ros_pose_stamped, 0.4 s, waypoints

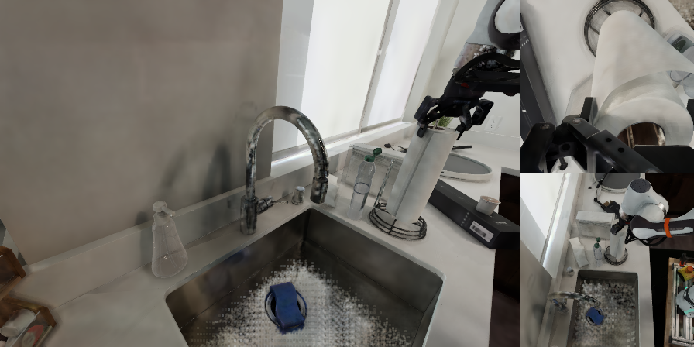R 468 -220 304, 16 -13 -98, 65 76 0, 86. Camera 271 487 434, 75 -52 -42, -55 -83 5
pose: {position: {x: 0.4680, y: -0.2197, z: 0.3037}, orientation: {x: 0.342, y: 0.934, z: -0.036, w: 0.098}}
gripper: {position: 0.0858}

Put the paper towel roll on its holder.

pose: {position: {x: 0.4666, y: -0.2164, z: 0.3038}, orientation: {x: 0.341, y: 0.934, z: -0.034, w: 0.098}}
gripper: {position: 0.0453}
